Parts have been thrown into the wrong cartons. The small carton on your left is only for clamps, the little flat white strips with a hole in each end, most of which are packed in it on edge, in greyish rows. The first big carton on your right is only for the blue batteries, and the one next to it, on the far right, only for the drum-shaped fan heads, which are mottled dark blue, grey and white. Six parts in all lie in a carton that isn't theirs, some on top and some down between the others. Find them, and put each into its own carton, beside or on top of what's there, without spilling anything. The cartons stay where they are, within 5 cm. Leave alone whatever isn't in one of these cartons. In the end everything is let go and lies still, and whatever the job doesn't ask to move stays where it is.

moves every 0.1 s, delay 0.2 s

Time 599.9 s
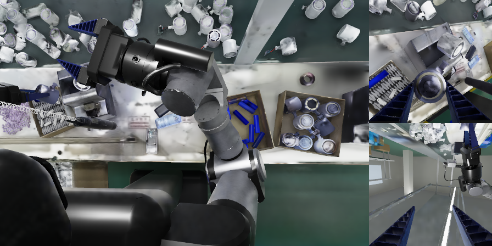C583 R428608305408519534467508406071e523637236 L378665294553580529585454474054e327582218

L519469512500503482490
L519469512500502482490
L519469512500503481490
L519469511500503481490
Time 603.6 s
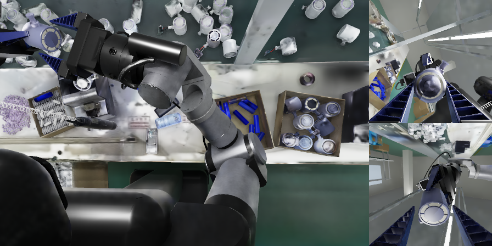C583 R417608309408519534467508406059e522634244 L415608312596473510478408467054e350618243

R500499500500500500460
R500499500500500500460
R500500500500500500460
hold
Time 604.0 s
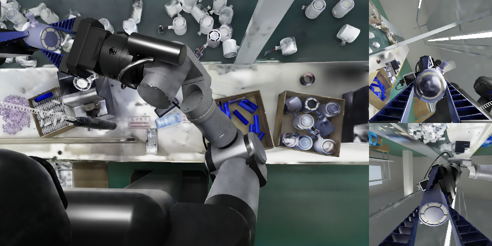C583 R417608309408519534467508406052e522634244 L415608312596473510478408466054e350618243

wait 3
L500500500499500500517
L500500500499500500517
L500500500500500500515
hold
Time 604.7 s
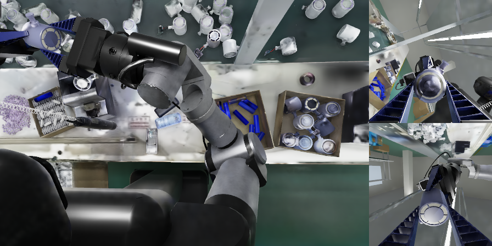C583 R417608309408519534467508406052e522634244 L415608311596473509478408467068e350618243

hold
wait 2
L495501503
L489501506
L487499508
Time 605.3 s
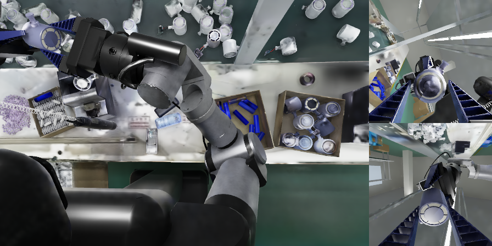C583 R417608309408519534467508406052e522634244 L414609312596473509478408467069e350617244

L487498507
L487499507
L486499507
L492499505
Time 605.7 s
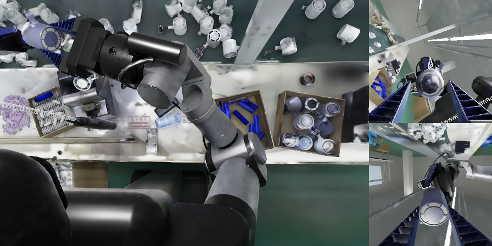C583 R417608309408519534467508406052e522634244 L409609314596473509478408467069e350615247

L481487495
L467474485
L459467482
L461468481
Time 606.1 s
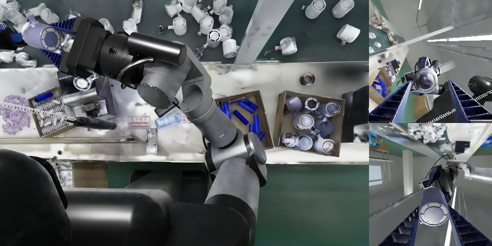C583 R417608309408519534467508406052e522634244 L400604313596473510478408467069e348612247

L478481488
L494494496
hold
hold
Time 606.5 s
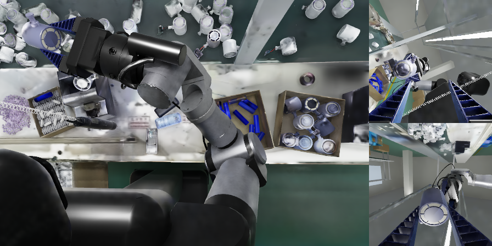C583 R417608309408519534467508406052e523634244 L391596308596474510478408467069e342608243

hold
R510507504499502498490e505501496
R537527515497506492490e517500490
R574553524493510483490e533497481
R607568524489514476490e545492474
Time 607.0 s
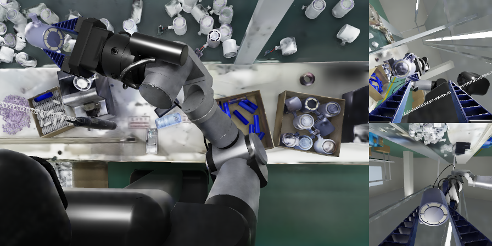C583 R423612311410524537464508407052e527633242 L391596308596473509478408467069e342608243

R629570513487515473490e552486468
R639563496486514471490e552480464
R637550481485513471490e548475465
R620531472486511475490e540473469
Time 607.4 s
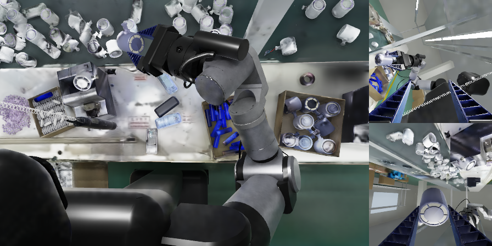C583 R472641317435562544451509414052e544628232 L391596308596473510478408467069e342608243

R592517472489507480490e529476476
R556507480494504488490e517485485
R522502491497502496490e507494493
R505501497
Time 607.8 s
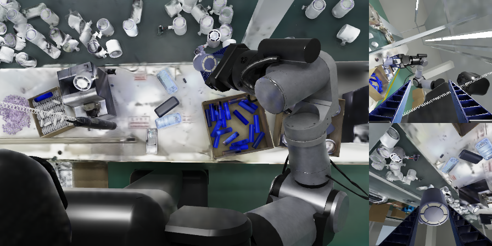C583 R510650307461583539444512418052e557620222 L391596308596473510478408467069e342608243

hold
hold
hold
R510507499499501498490e501499497
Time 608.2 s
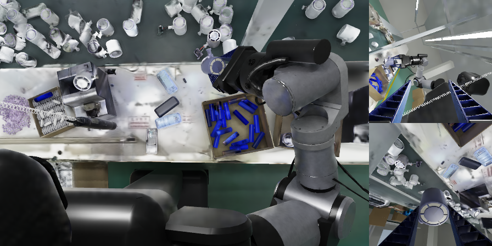C583 R512650306461584538444512418052e559619220 L391596308596473510478408467069e342608243

R537523495495503493490e504496492
R572544486490506487490e507493485
R600558470485508483490e509490479
R614561450481508482490e510487476
R615555433479507483490e510485477
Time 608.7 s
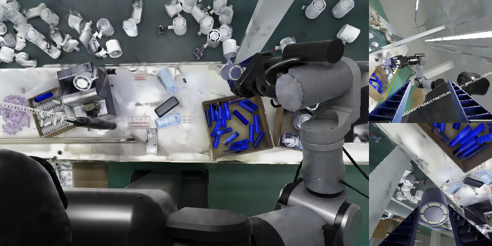C583 R537665301478593530442512420052e561616216 L391596308596473510478408467069e342608243

R602543425479506486490e509486480
R579529431482505489490e507488484
R547516453488503494490e504492491
R518506479495502498490e502497497
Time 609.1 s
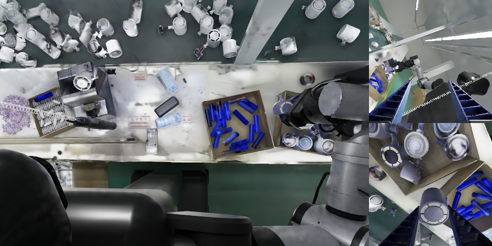C583 R578683274501600504438503422052e564612208 L391596308596473510478408467069e342608243

R505501495
hold
hold
hold
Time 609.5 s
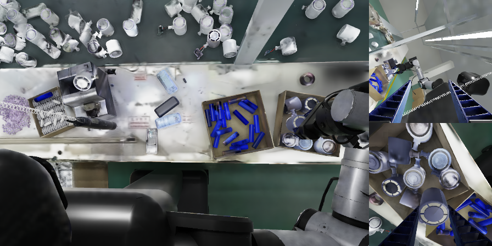C583 R583685269502600499437501423053e565610207 L391596308596473510478408467069e342608243

R500502501
R500505502
R499506503
R498506502
R498507503499499500490e503496504
R499505502e504494503
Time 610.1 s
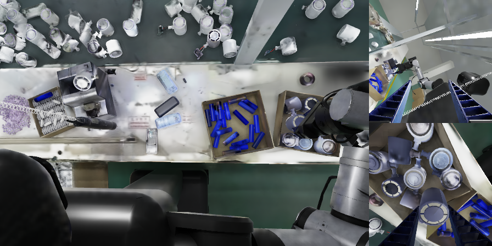C583 R583686270503600499436501423053e565610207 L391596308596473510478408467069e342608243

R500505500
R499507500
R499508500
R499507500
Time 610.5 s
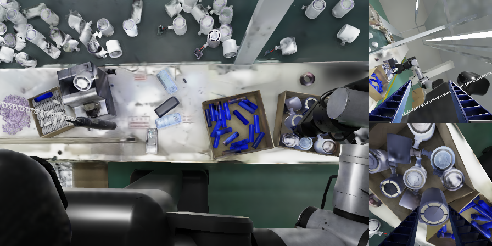C583 R583689271503600498437501422053e565610208 L391596308596473510478408467069e342608243

R499507499
R499507500
R499508500
R499508500
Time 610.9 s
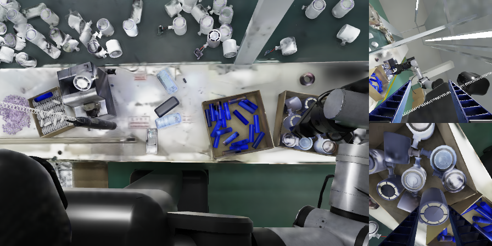C583 R583691271503600498437500422053e565611209 L391596308596473510478408467069e342608243

R499507499
R500507500
R499508500
R499507500
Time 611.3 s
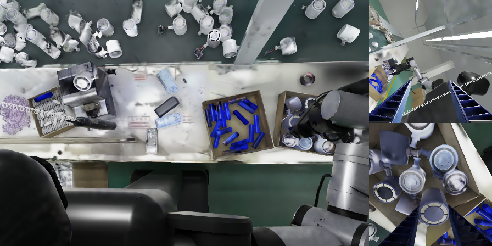C583 R583694271503600498437501422053e564612209 L391596308596473510478408467069e342608243

R499507500
R499508500
R499508499
R499507500
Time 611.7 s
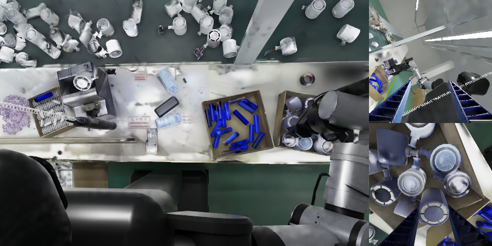C583 R583696271503600498437501422053e564613210 L391596308596473510478408467069e342608243

R499507500
R499507500
R499508500
R499508500
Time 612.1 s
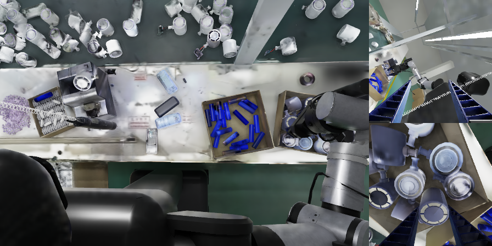C583 R583699271503600498437500422053e563614210 L391596308596473510478408467069e342608243

R499506500
R499506500
R499507500
R499506499
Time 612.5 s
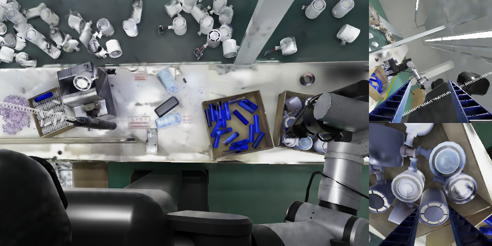C583 R583702271503600498437501422053e562615211 L391596308596473510478408467069e342608243

R500504500
R499505500
R499506500
R499505500
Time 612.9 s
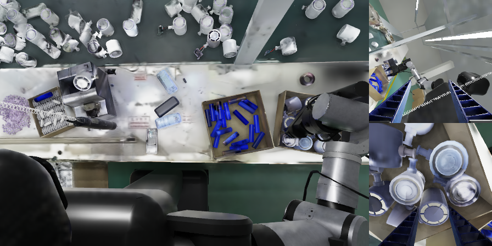C583 R583704271503600498437501422053e562615211 L391596308596473510478408467069e342608243

R499504500
R499505500
R499504500
R500500500
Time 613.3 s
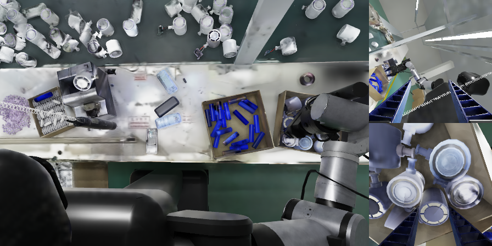C583 R583705271503600498437500422053e561616212 L391596308596473510478408467069e342608243

hold
hold
hold
R500500500500500500514
R500500500500500500507
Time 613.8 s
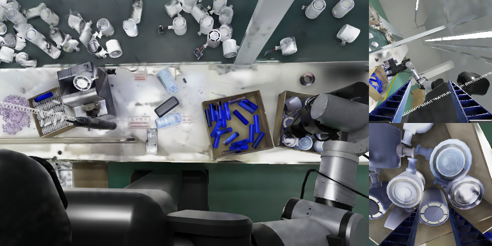C583 R583705271503600498437500422053e561616212 L391596308596473510478408467069e342608243

R500500500500500500505
hold
hold
hold
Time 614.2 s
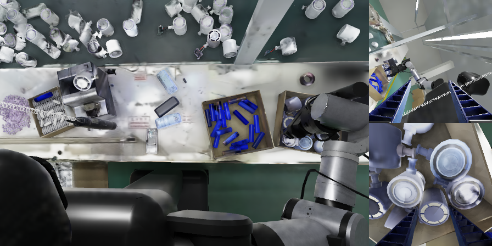C583 R583705271503600498437500422059e562616212 L391596308596473510478408467069e342608243

hold
R500489500
R500477500
R501461501
R500452501
R502469502
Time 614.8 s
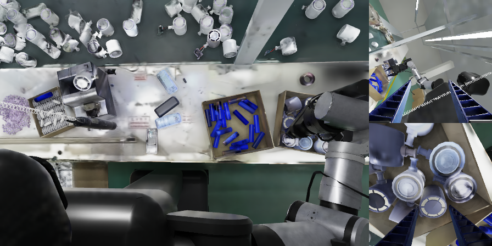C583 R583699271502600498437500422059e563614211 L391596308596473510478408467069e342608243

R501490501
hold
hold
hold
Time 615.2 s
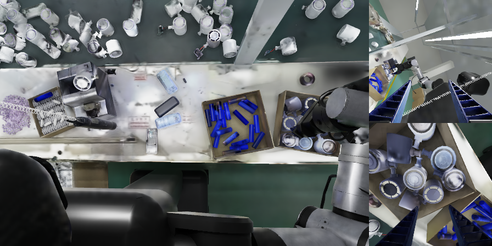C583 R583689271503600498437501422059e566610209 L391596308596473510478408467069e342608243

hold
L501503500499500501500e499499500
L504510500496501505500e499499499
L509520499493502510500e498498499
L512529498490503513500e497496498
L513540496487503517500e496495497
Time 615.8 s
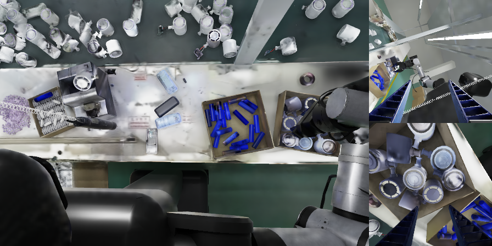C583 R583689271503600498437500422059e565610209 L393600308598481510484405472069e341607242

L513550495484503521500e495495496
L509556492483502525500e494494495
L504563490483501528500e494493495
L498567487483500529500e493493494
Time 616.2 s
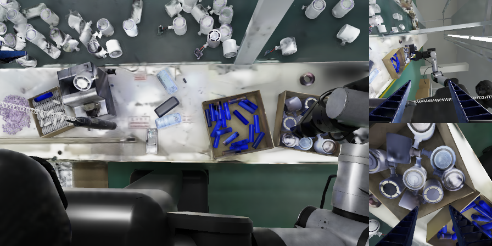C583 R583689271503600498437500422059e565610209 L397620306599512507513401495069e340605241

L490569485484499531500e493492494
L481569484486497532500e493492494
L473566484488496533500e493491493
L466561484490496533500e494491494
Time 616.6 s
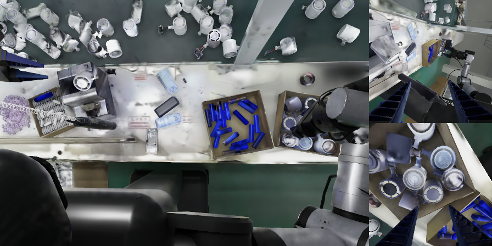C583 R583689271503600498437500422059e565610209 L393648301583555502554418518069e337602239

L461554487493495532500e494491494
L458547489496495531500e494491494
L457539491499496529500e494490494
L459531495502496526500e494490494
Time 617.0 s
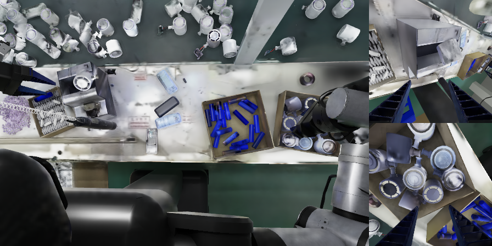C583 R583689271503600498437500422059e565610209 L377671296549587500583454532069e335598236

L461524497504497523500e495491494
L465517499505498520500e496492495
L470512501505499518500e496493496
L476508503506500515500e497493497
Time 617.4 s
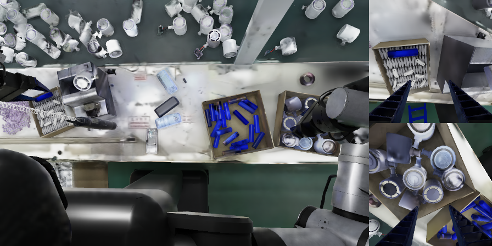C583 R583689271503600498437500422059e565610209 L360682295516599506592483536069e333595234

L482505503506500511500e497494497
L486503502505500508500e498495497
L490502501503500506500e499497498
L494501501502500504500e499498500
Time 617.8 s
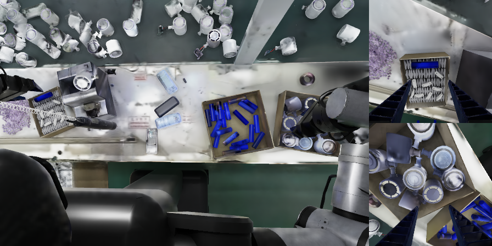C583 R583689271503600498437500422059e565610209 L352684297498599515593496536069e332593232

L498500500e500499500
hold
hold
hold
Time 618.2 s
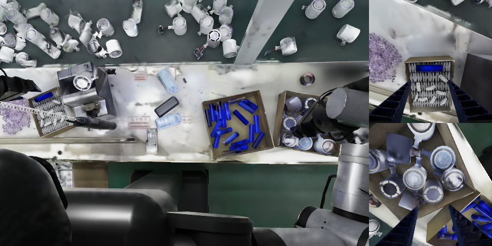C583 R583689271503600498437500422059e565610209 L351684297495599516593499536069e331592232

hold
L499506500500500500509
L499512501500500500509
L499516500499501500506
L499514500
L499513501
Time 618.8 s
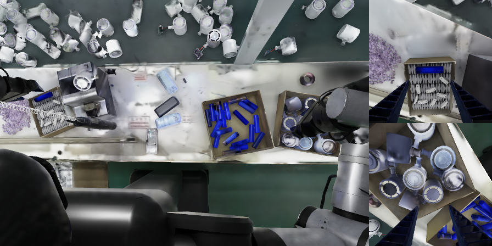C583 R583689271503600498437500422059e565610209 L351688297495599516594499535078e332594232

L500514501
L500515501
L500515501
L499510501
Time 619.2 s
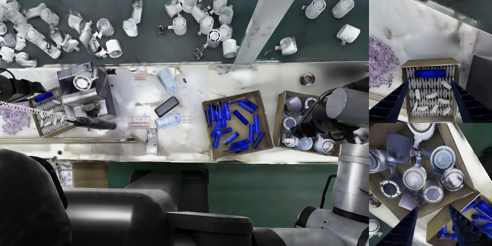C583 R583689271503600498437500422059e565610209 L350694297495599516594499535078e333598233

L499510501
L500513502
L501511500
L500508500
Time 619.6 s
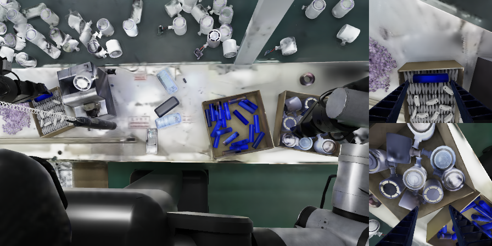C583 R583689271503600498437500422059e565610209 L350698298495599516594499535078e334601233

L499507501
L500506500500500500460
L500502501500500500460
L500500501500500500460
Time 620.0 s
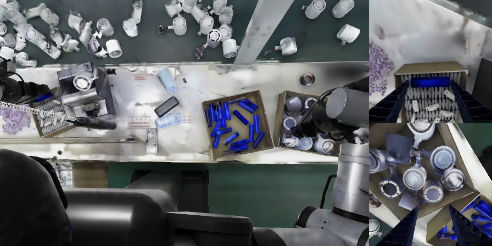C583 R583689271503600498437500422059e565610209 L350701298495599516594499535068e335603233

L500500500500500500460
L500501500500500500460
L501489500
L502477500
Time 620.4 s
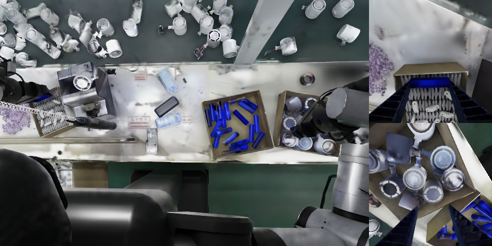C583 R583689271503600498437500422059e565610209 L350701298495599516594499535068e335602234

L518468504
L535467506
L527479507
L509492504
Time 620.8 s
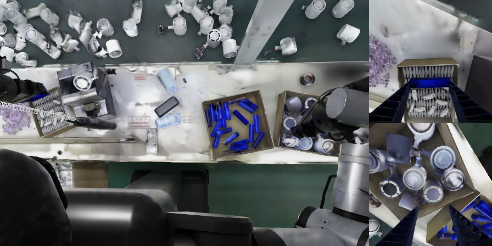C583 R583689271503600498437500422059e565610209 L356691298494599515593500536068e334599234

hold
hold
R492501507501496501500e498503503
R468502525504485502500e493511510
R435500551510471504500e486521520
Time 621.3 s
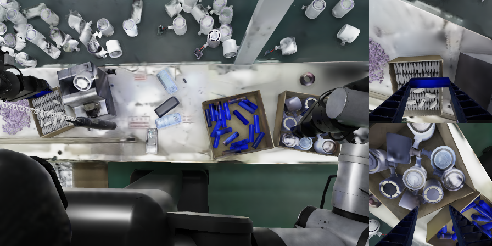C583 R582689271502600499438500421059e564612210 L359689299495599516594499535068e334598236

R401491573516458505500e478529532
R373474585522448504500e470531543
R416478554515466503500e480518529
R406464550519463501500e476516534
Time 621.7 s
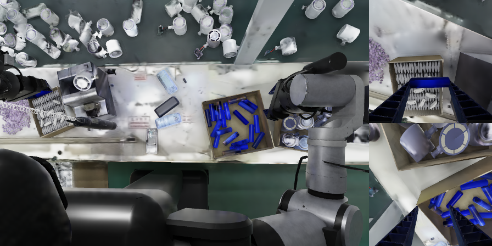C583 R545685297492598518489517402059e557620220 L359689299495599516594499535068e334598235

R368439558529448498500e462519547
R396448543523463501500e471512537
R402439527525465499500e470506536
R376417519535453495500e458504545
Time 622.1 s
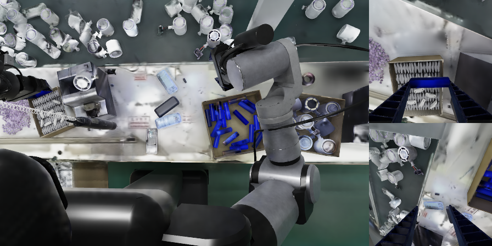C583 R504667315475589538539545420059e544627235 L359689299495599516594499535068e334598235

R405434511526466498500e469501534
R424438496524472497500e471497528
R416427486530467496500e465495531
R414423478531468498500e464493530
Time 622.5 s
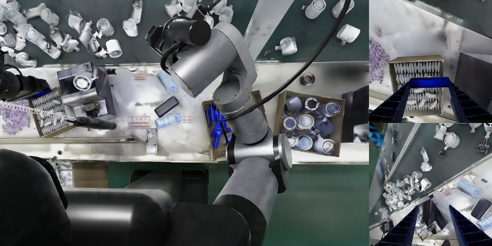C583 R467642319457574552571563469059e532628249 L359689299495599516594499535068e334598235

R453456483519482498500e479495517
R481482492508493499500e492497507
R496496499
hold
